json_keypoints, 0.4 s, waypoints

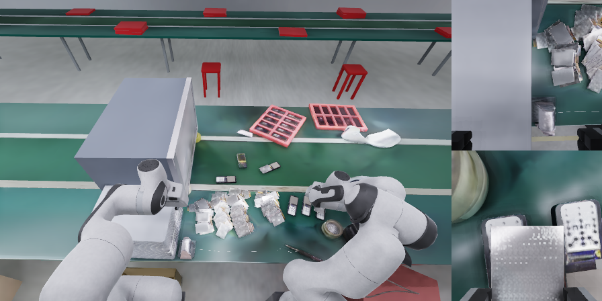R 479 -518 57, 1 0 -100, 46 89 1, 49. L 322 273 301, -3 -1 -100, -1 -100 1, 78. Camera -96 17 1131, 67 0 -74, 1 -100 1
{"right": {"points": [478.2, -518.2, 177.2, 463.3, -548.3, 57.0, 495.1, -487.4, 57.5]}, "left": {"points": [326.0, 273.9, 421.4, 321.7, 223.8, 302.0, 322.3, 321.8, 301.0]}}

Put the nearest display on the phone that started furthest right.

{"right": {"points": [502.5, -545.2, 158.7, 491.3, -576.0, 38.7, 513.2, -514.1, 38.7]}}
